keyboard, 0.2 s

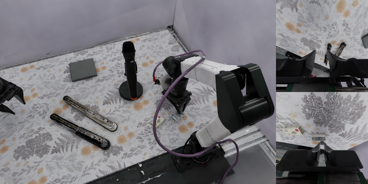R 171 685 392, 0 100 -2, 75 1 66, 12. L -463 587 354, -14 99 7, 42 0 91, 46. Camera 729, -1 82 58, 100 1 0

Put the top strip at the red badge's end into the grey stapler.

R> a17 r10 s17 i4 q3 j3 x4
